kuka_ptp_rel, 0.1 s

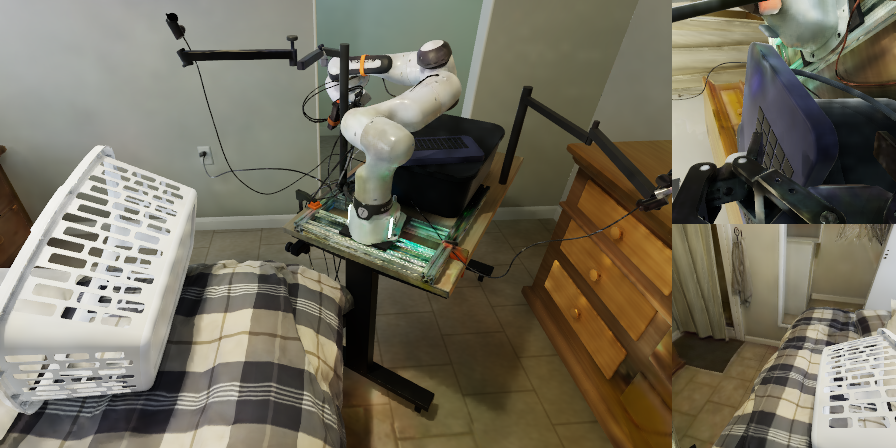R joints 155 71 82 -112 -47 45 122, -291 -150 282, 43 79 -43, -21 -38 -90, 84. Camera 934 454 900, -69 -43 -59, -53 85 0

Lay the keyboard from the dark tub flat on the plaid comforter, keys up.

PTP_REL {A1 -0.50, A2 0.25, A3 0.09, A4 -0.77, A5 -0.24, A6 -0.22, A7 0.10}
GRIP(84.6)
